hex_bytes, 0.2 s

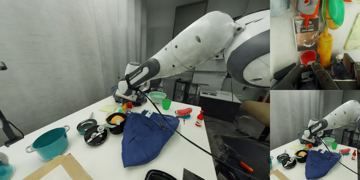R -85 327 638, -24 90 37, -94 -31 13, 46. Camera 410, 0 33 94, 100 1 0

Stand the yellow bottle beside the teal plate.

8087FF85A800800800838
